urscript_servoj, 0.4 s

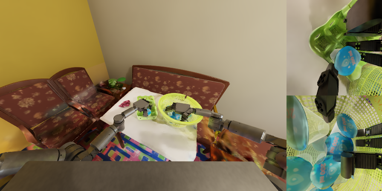R joints -69 50 -143 76 -25 42 -121, 458 -261 89, -18 17 -97, -79 -62 4, 78, tips -58 -49 146, -82 -139 145, -58 -158 143, -6 -90 64. L joints -113 -105 -70 54 -88 -18 -85, 533 -38 73, -20 -19 -96, 94 -31 -13, 43, tips -57 81 130, -67 140 126, -33 139 122, -11 105 32. Torso joints 33. Base. Camera 55 -2 664, 78 0 -63, 0 -100 1
servoj([-1.2027, 0.8663, -2.4952, 1.3324, -0.4395, 0.7391, -2.1085]) # right
rq_move(94) # right
set_thumb([-0.058, -0.049, 0.146]) # right
set_index([-0.082, -0.139, 0.145]) # right
set_middle([-0.058, -0.158, 0.143]) # right
set_ring([-0.006, -0.090, 0.064]) # right
servoj([-1.9720, -1.8302, -1.2185, 0.9487, -1.5381, -0.3229, -1.4872]) # left
rq_move(170) # left
set_thumb([-0.057, 0.081, 0.130]) # left
set_index([-0.067, 0.140, 0.126]) # left
set_middle([-0.033, 0.139, 0.122]) # left
set_ring([-0.011, 0.105, 0.032]) # left
set_torso([0.033])
set_base([0.000, 0.000, 0.0000])

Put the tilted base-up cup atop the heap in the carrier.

servoj([-1.2043, 0.8853, -2.4958, 1.2994, -0.4364, 0.7616, -2.1307]) # right
rq_move(169) # right
set_thumb([-0.059, -0.068, 0.135]) # right
set_index([-0.075, -0.127, 0.142]) # right
set_middle([-0.041, -0.123, 0.129]) # right
servoj([-1.9702, -1.8498, -1.2433, 0.9199, -1.5859, -0.3329, -1.4135]) # left
rq_move(110) # left
set_thumb([-0.058, 0.073, 0.135]) # left
set_index([-0.070, 0.148, 0.128]) # left
set_middle([-0.051, 0.179, 0.130]) # left
set_base([0.000, 0.000, 0.0008])
